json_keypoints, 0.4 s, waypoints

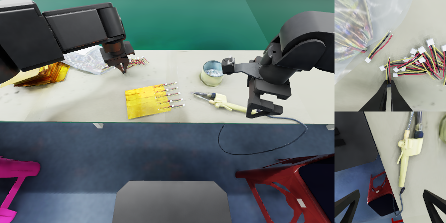R 443 -193 106, 0 0 -100, 96 -28 0, 99. L 638 196 15, 1 1 -100, 44 -90 0, 6. Base. Camera 217 26 426, 50 0 -86, 1 -100 0
{"right": {"points": [443.1, -193.3, 226.3, 386.0, -176.4, 106.3, 500.5, -209.3, 106.3]}, "left": {"points": [637.4, 194.8, 134.7, 643.8, 184.0, 14.7, 632.6, 207.0, 14.8]}, "base": [0.0, 0.0, 0.000]}

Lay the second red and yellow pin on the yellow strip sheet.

{"right": {"points": [442.9, -193.1, 226.2, 385.8, -176.2, 106.1, 500.9, -209.3, 106.4]}, "left": {"points": [636.5, 188.0, 154.0, 641.6, 177.6, 34.1, 633.5, 197.1, 33.9]}, "base": [-0.1, 0.0, 0.000]}
